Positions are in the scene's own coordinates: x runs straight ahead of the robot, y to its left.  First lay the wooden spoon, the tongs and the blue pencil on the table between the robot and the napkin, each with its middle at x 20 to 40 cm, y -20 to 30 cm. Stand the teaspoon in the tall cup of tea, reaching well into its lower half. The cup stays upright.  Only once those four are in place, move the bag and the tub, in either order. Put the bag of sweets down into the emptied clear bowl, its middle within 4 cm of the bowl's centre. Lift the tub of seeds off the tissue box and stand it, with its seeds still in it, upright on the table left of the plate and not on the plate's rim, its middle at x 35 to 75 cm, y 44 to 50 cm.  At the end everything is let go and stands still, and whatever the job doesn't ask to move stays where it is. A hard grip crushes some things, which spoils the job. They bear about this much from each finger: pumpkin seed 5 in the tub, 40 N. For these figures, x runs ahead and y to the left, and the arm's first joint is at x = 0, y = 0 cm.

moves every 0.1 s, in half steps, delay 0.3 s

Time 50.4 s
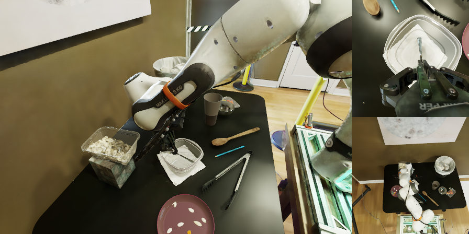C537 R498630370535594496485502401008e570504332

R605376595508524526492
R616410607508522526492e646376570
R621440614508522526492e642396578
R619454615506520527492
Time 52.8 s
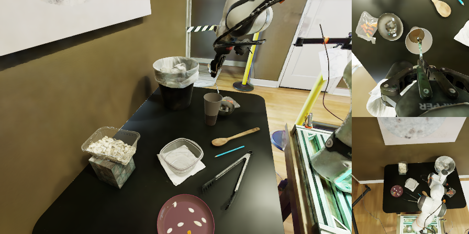C537 R546582446483598512445501416008e627465359

hold
R498498497
R498498497
R498498497
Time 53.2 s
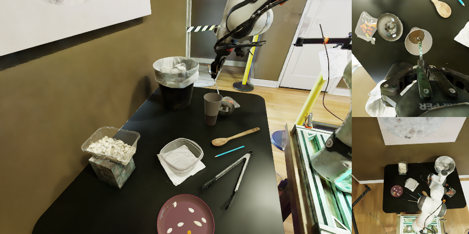C537 R546583445483598512446501416008e627465359

R501498497
hold
hold
hold
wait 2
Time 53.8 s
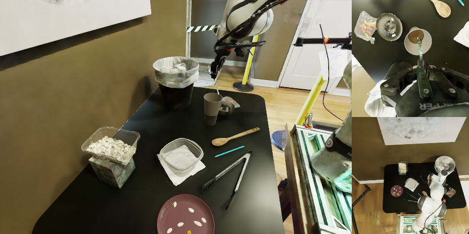C537 R546583445482598512446500416008e627465359

hold
hold
hold
R506526498
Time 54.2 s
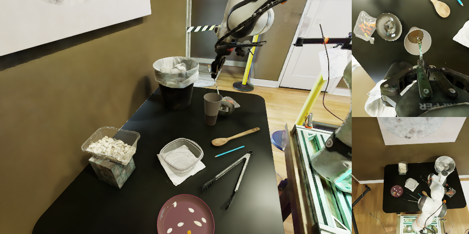C537 R546583445482598511446499416008e628465360

R512552497
R512596499
R513630505503500493492
R509652520505500489492
R505666533509500484492
R499654534507500486492
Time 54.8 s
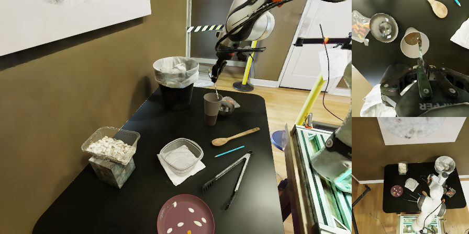C537 R546589442477597508447494415008e623466359

R491636533507500488492
R489600519504500492492
R493570507
R494540506
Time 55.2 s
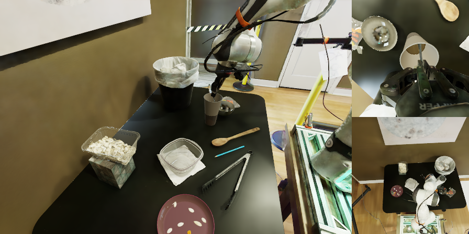C537 R547609442480597509447497416008e604472358

R493520507
R494508509
R493506512
R493506512
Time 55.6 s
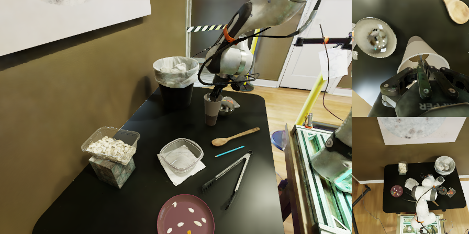C537 R547620442482598510447499415008e595478360

R493506512
R495506513
R495508513
R497506509
R498506504
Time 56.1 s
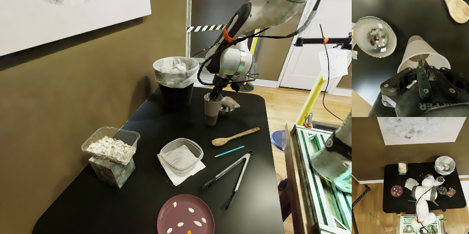C537 R547620443482598511447499415008e594478360

hold
hold
hold
hold
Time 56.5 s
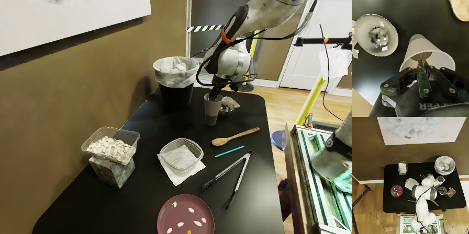C537 R546621444482598512446500416008e593480361

hold
R499498498498500501514
R500498500
hold
R501500497499500498494
